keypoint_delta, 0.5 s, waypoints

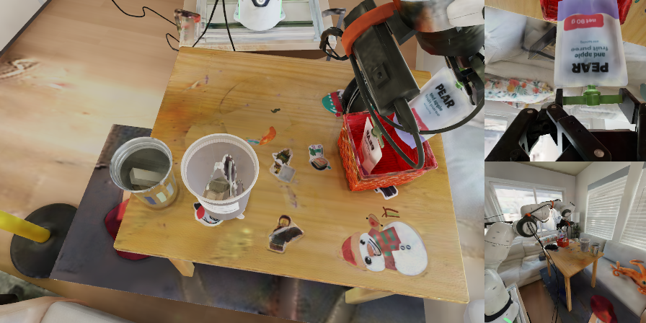R 305 328 295, 62 78 5, -14 4 99, 65. Camera 557, -1 89 46, 100 1 0

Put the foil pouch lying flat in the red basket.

R496574495500497539512494459
